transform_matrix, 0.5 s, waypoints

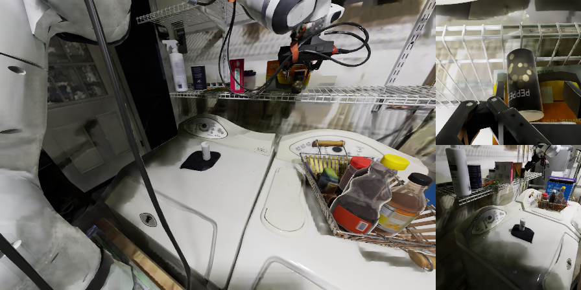R 763 -298 376, 61 2 -79, -2 100 1, 68. Camera 62 -322 441, 74 44 -51, 48 -87 -6
matrix: -0.789 -0.023 0.614 0.763 -0.011 1.000 0.023 -0.298 -0.614 0.012 -0.789 0.376; gripper: 0.068

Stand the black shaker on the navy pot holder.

matrix: -0.788 -0.009 0.616 0.794 -0.006 1.000 0.007 -0.305 -0.616 0.001 -0.788 0.366
